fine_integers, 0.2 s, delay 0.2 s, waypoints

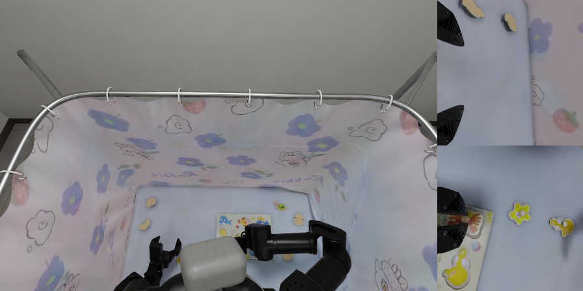R 188 -55 38, -10 38 -92, 97 23 -1, 11. L 251 230 88, 76 -8 -64, -10 -99 0, 88. Camera 77 -24 1343, 49 1 -87, 1 -100 0
18771,-5520,3829,-17436,-21933,-3410,1129,25094,22996,8757,27981,-1437,13119,8782

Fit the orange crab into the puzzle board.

18754,-5157,3399,-17260,-22125,-3450,0,25143,23027,8754,28001,-1459,13118,8785
